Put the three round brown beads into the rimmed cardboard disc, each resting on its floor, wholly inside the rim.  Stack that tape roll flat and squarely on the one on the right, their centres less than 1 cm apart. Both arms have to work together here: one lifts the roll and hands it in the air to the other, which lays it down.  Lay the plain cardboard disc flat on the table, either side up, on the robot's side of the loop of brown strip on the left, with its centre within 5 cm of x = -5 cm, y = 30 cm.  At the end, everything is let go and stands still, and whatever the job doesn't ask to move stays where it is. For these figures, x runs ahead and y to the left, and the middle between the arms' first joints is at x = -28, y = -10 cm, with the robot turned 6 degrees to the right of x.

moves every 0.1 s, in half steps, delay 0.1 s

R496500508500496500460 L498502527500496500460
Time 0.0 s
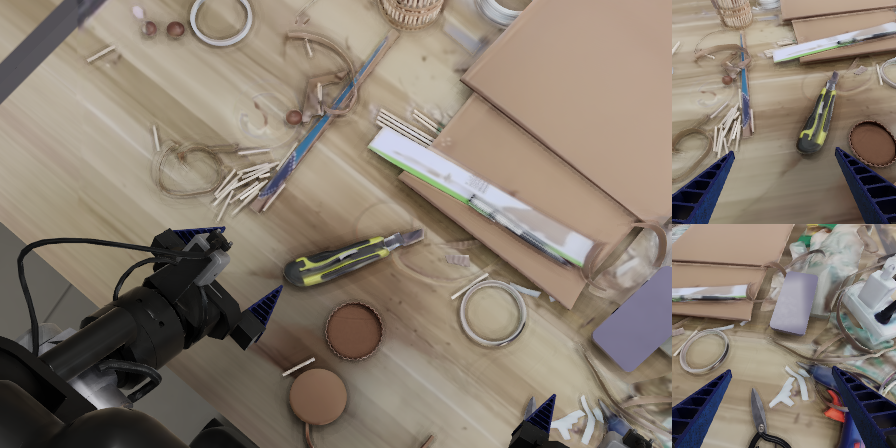C576 R578730243541558571587500450104e512685141 L474730293558558557570501428104e392667207

R490502517500492500460 L494504555500492500460
R488504521498492501460 L492502569500492500460
R488504521498492501460e548500491 L492502569500492500460e498534554
R490502523500490500467e556498488 L492502569501492502467
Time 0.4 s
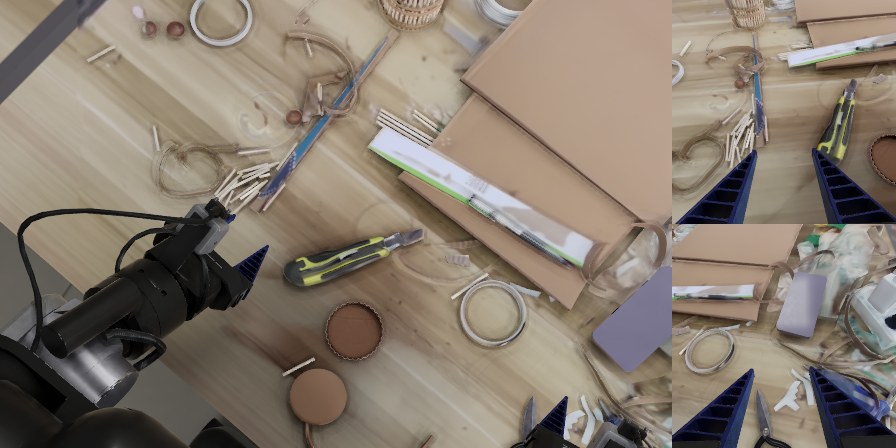C576 R576730246538558572588501453050e515686141 L473730303555559559573500432049e393673213

R490504523499488498483 L492504566500492503484
R490504523498490501495 L492504566498492501500
R488504521498492501500 L492504569500492500500
R488502521499492498500 L492504569500492500500
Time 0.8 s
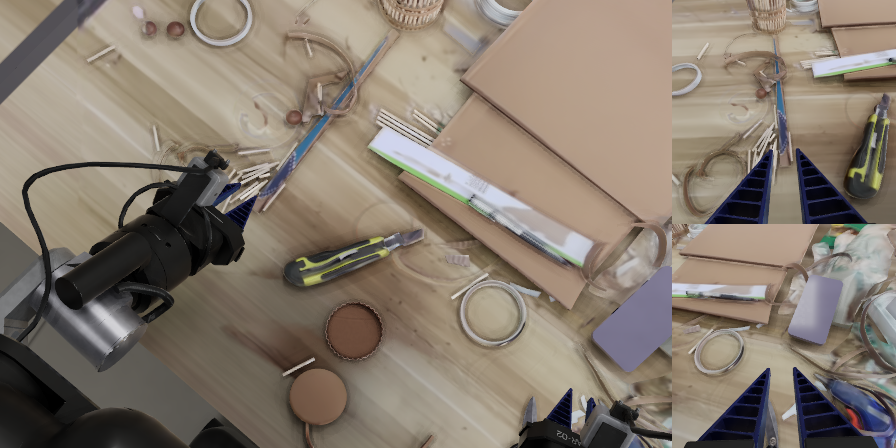C576 R575731250533559574591500459025e523686140 L471731315552560562577500436025e394678222

R488504521500490500500e532500503 L491504567500492500500
R490504520498490501500e540500503 L491502567501492502500
R488502521497490500500 L491504567498490501500
R487502522500492500500 L492504566498490501500
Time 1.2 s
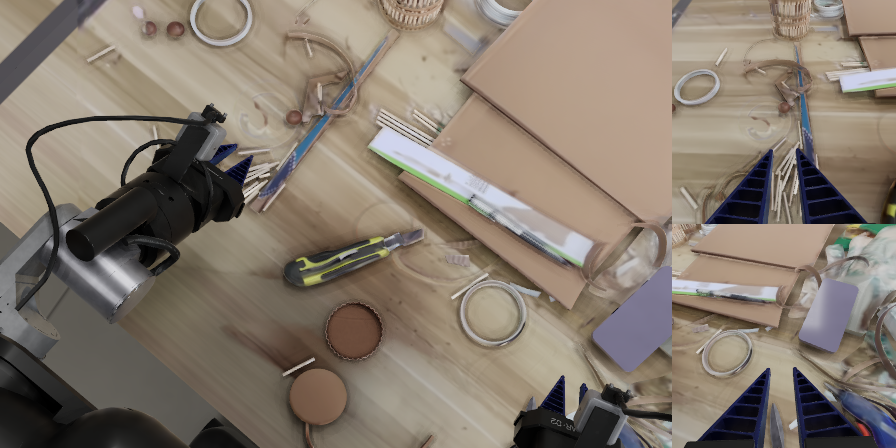C576 R572731254528559575594500466025e529687142 L470732330547560565581500441025e397683234

R488504521500492500500 L491504567500492500500e509508556
R490504520498490501500 L491504567500492500500e508506557
R490502520498490501500 L491502567501492502500
R490504520499492498500 L493502568500492500500
